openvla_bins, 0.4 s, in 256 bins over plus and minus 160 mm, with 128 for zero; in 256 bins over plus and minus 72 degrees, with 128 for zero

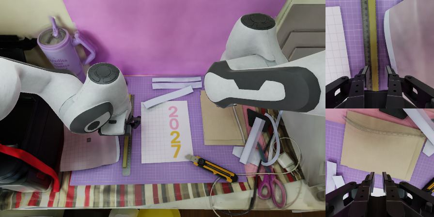R 194 -28 732, -1 47 88, 24 86 -45, 16. L -140 73 776, -2 47 88, -100 -2 -1, 30. Camera 757, 1 -47 -88

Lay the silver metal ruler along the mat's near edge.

128 128 128 128 128 128 48 128 129 130 128 128 128 89
